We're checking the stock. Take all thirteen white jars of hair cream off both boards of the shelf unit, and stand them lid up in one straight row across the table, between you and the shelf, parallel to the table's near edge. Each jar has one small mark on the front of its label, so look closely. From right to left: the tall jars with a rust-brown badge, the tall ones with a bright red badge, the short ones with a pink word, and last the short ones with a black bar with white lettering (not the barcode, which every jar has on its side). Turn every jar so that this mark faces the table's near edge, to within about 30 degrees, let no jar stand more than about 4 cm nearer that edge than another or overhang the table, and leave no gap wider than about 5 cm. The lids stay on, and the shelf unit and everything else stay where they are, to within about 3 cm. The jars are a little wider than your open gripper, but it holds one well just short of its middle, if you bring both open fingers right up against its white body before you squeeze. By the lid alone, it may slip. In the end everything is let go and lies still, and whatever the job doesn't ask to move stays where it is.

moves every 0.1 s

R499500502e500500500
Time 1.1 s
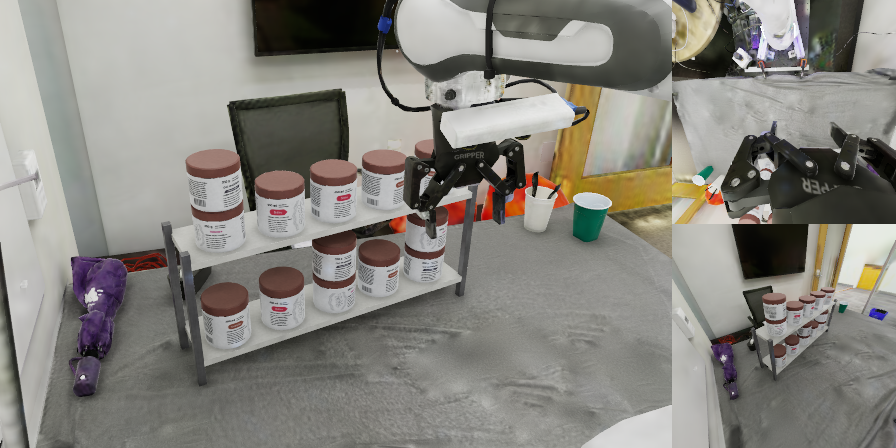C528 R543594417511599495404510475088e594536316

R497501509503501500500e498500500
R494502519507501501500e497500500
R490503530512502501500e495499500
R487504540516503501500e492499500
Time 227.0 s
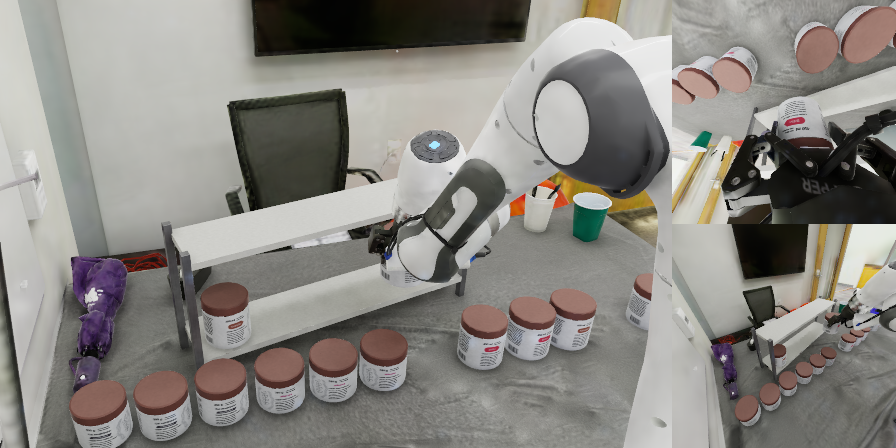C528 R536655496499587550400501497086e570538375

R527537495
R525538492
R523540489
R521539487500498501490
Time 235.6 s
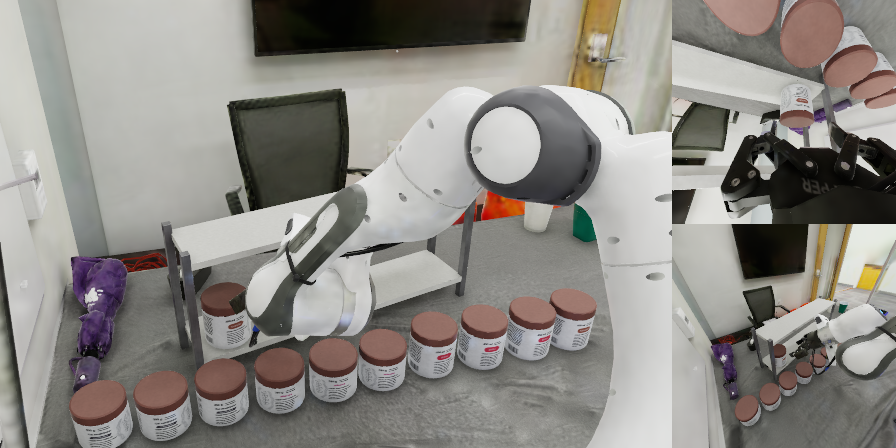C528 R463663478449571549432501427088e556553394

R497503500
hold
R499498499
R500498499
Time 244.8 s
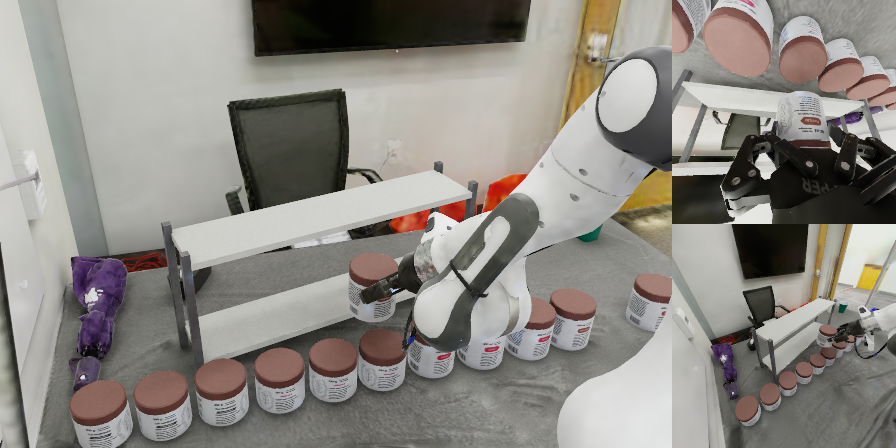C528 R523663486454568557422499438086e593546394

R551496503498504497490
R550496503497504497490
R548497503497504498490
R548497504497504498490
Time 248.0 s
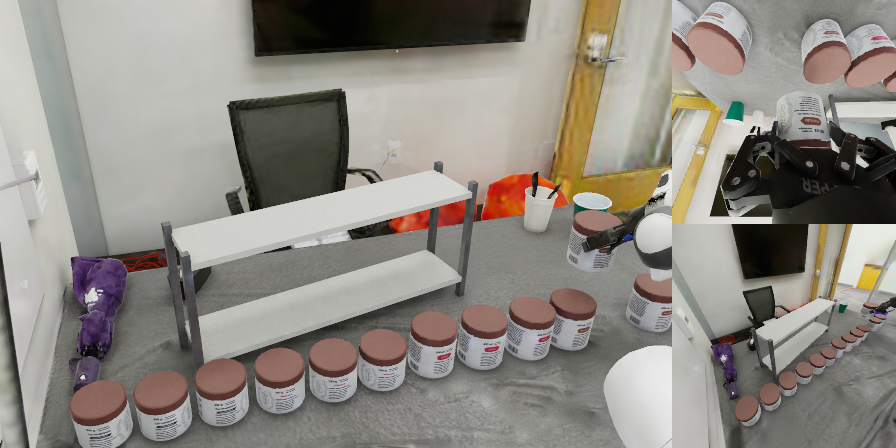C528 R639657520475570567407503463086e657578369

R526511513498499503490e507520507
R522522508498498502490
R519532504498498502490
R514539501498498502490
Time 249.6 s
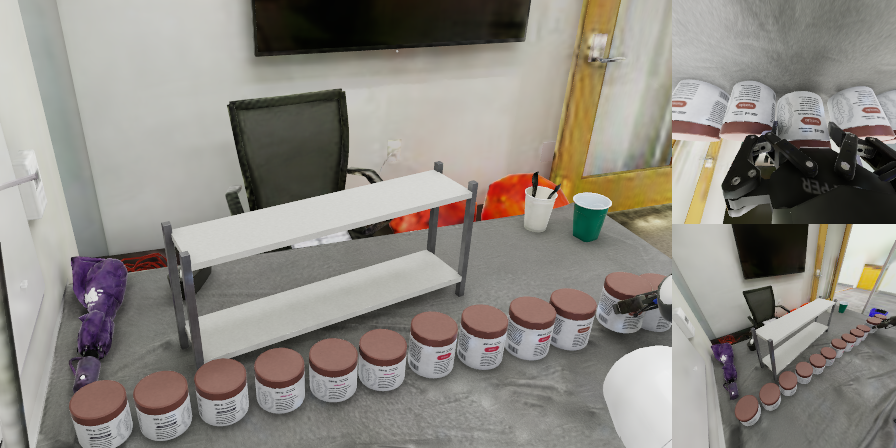C528 R658692514475570567406499466086e664601369

R483519503500497499490
R483517504500497499490
R483516504500496499490
R483514504500496499490
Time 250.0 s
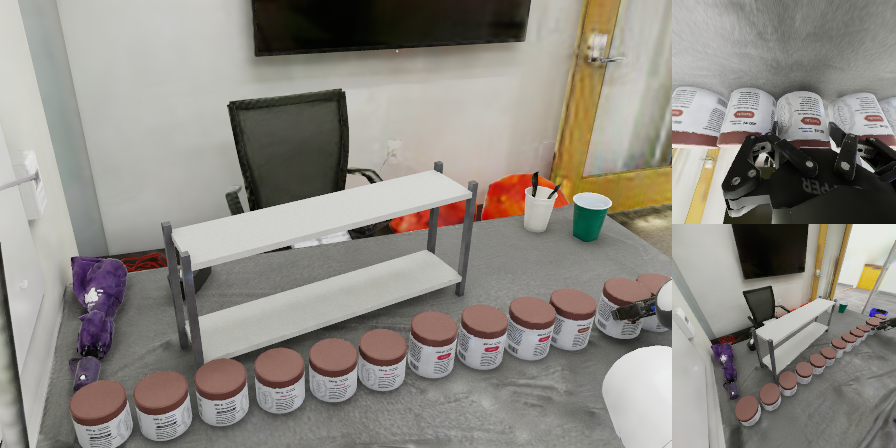C528 R658695513475570567406499466086e664603369

R483513504500497499490
R483514504499497499490
R482512504499497499490
R482510504499497499490
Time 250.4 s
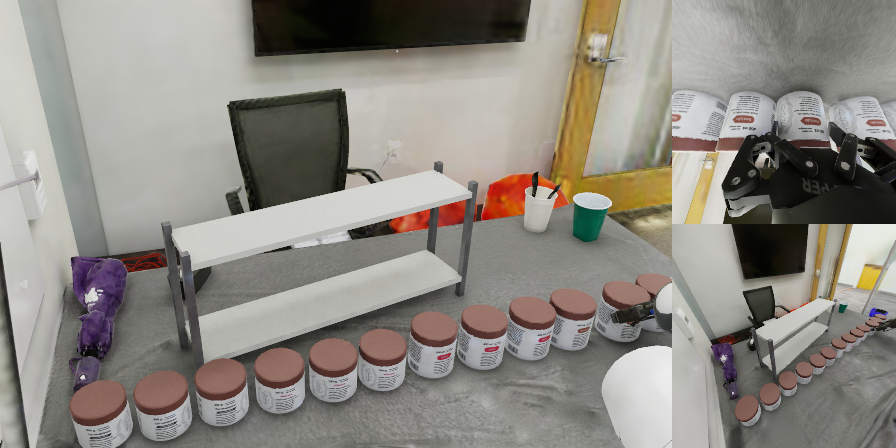C528 R658697513475570567406499466086e664604370

R482508504500497499490
R483507503500497499490
R483507503500497499514
R483507503499497499500
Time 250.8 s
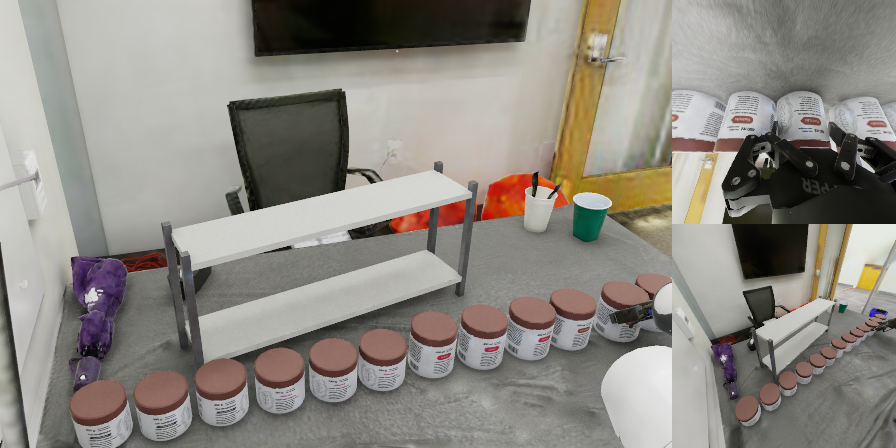C528 R657698514475570567406500465087e664604371

R484506502499497500500
R488505500
R493507496
R496507495
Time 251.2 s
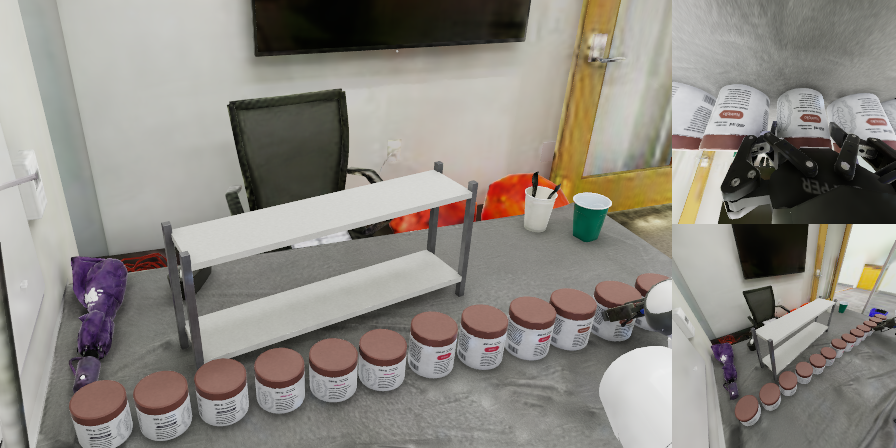C528 R654697516474570567407501464088e663604372

R498507494
R498506494
R498505495
R498502496
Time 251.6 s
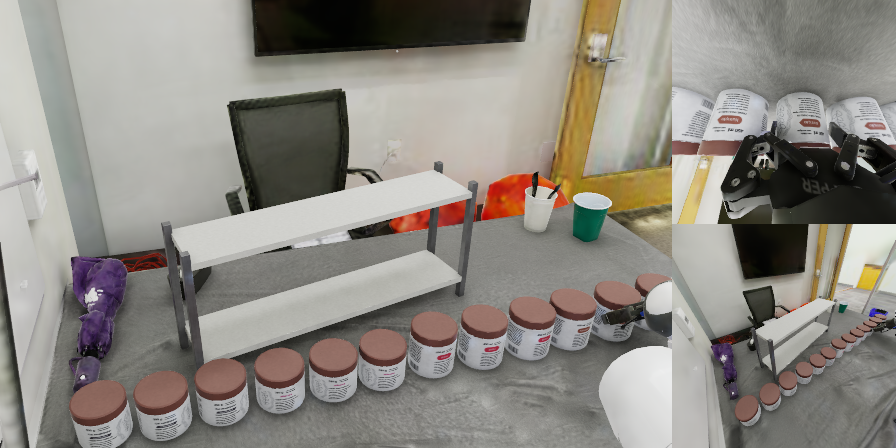C528 R654699515474570566407500463088e663604372

R498501497
R498500498
R499500498
R499499498
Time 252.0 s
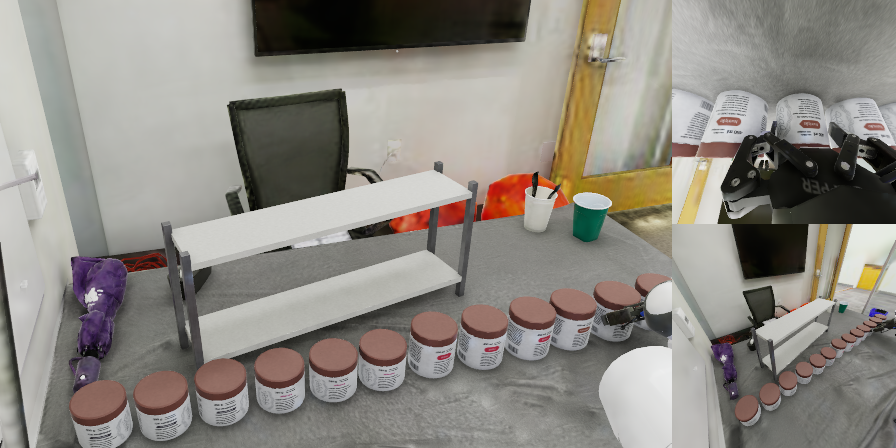C528 R654699515474571566407500463088e663604372

R499499498
R500498499
R500498499
R500498499
R500498499
R500498499
R500498500
R501498500
R501498500
R503495496
R505491491
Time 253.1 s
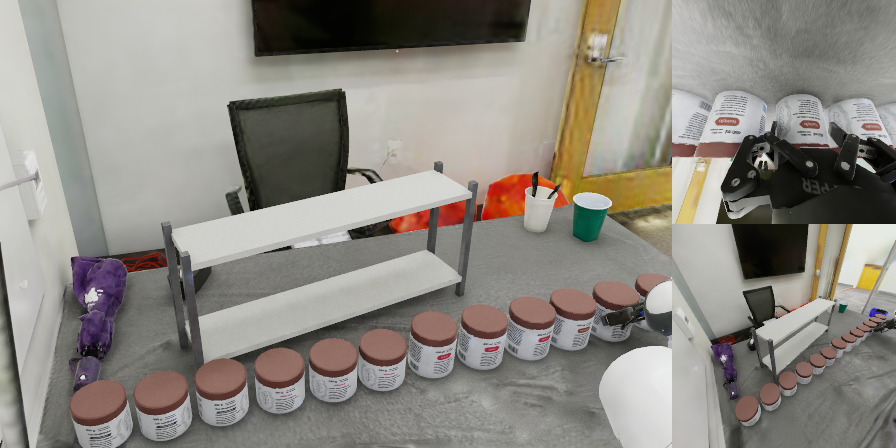C528 R654699514473571565407499463088e663603372

R507483485
R509476481
R510462477
R510451474
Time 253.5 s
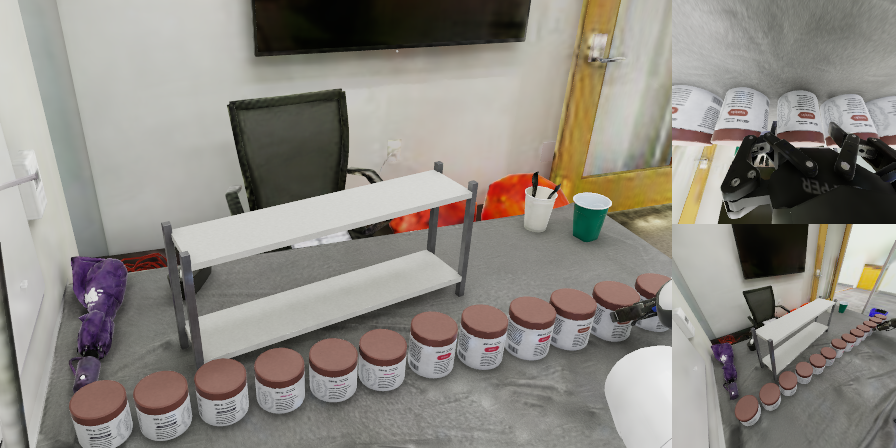C528 R656692509473570566407499463088e664598366

R510443473
R510440472
R507457479
R505475487
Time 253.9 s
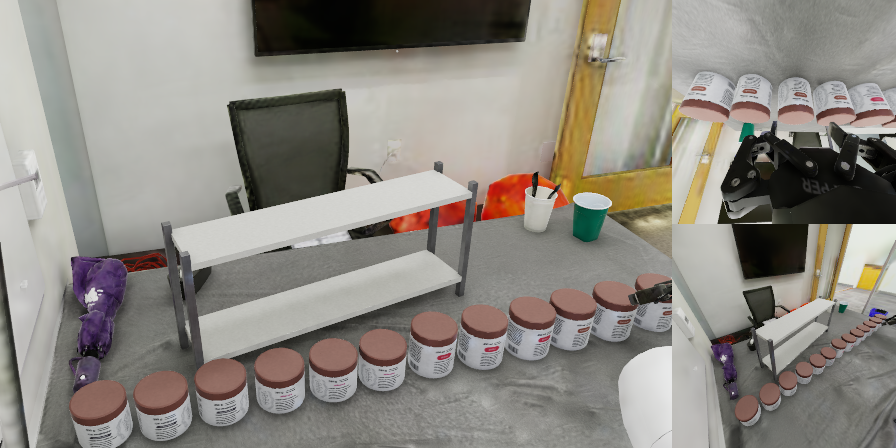C528 R658676502473571565407500462088e664590356

R503490495
R502496501
R504497503
R507496504
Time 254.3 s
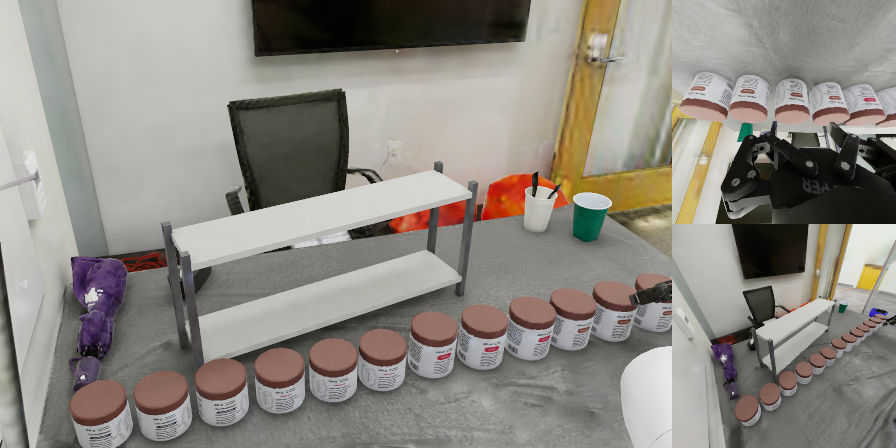C528 R657676501472571564408499461088e664588354

R507496504
R507496504
R507496504
R505496504
R503497503
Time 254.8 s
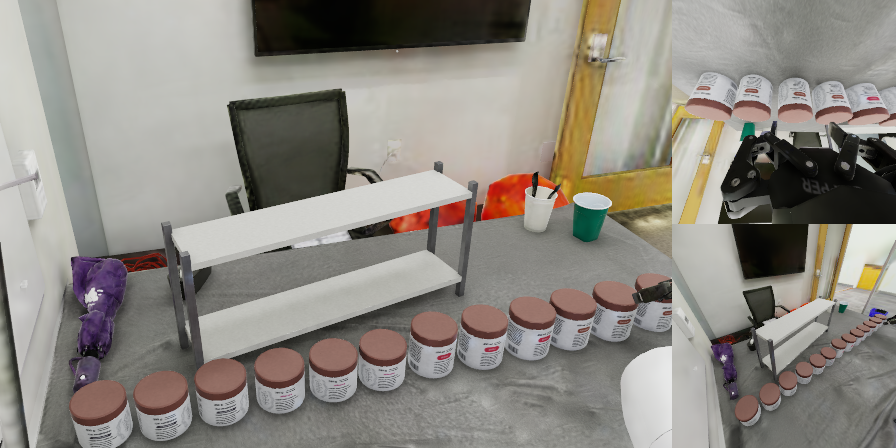C528 R659675501473571565407500463088e664587354

R500499502
hold
hold
hold
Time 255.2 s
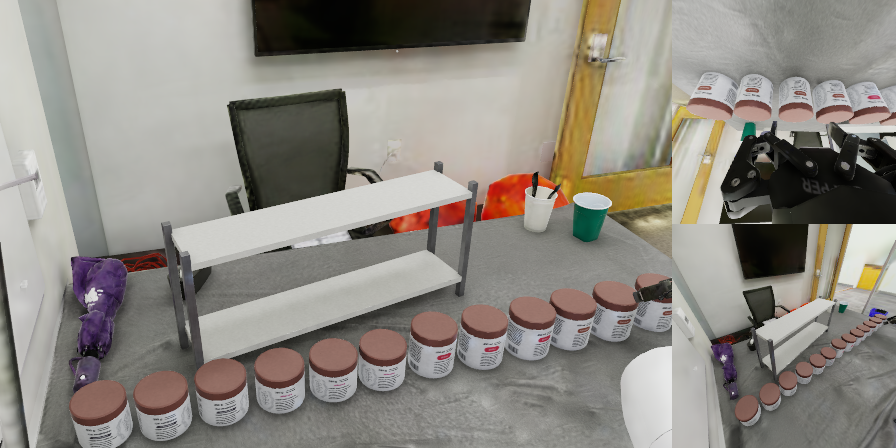C528 R659675501474571565407499463088e664587354

hold
hold
hold
hold
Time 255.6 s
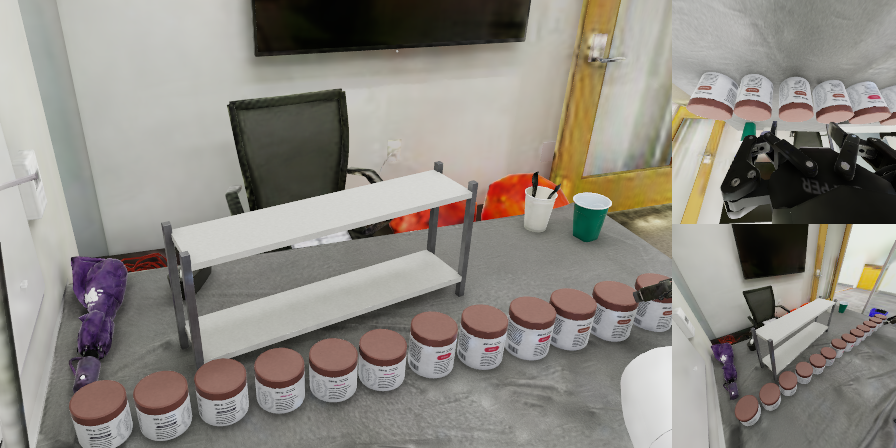C528 R659674501474571565407499463088e664587354

hold
hold
hold
hold
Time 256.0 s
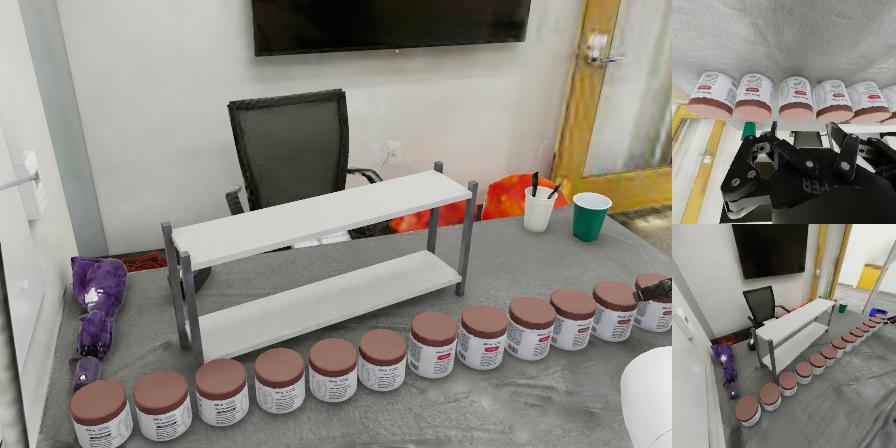C528 R659674501474571565407499463088e664587354

hold
hold
hold
hold
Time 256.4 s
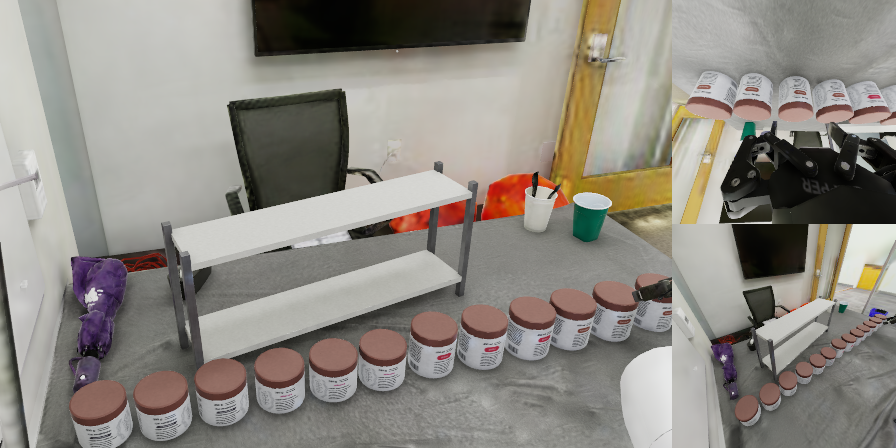C528 R659674502474571565407499463088e664587354

done
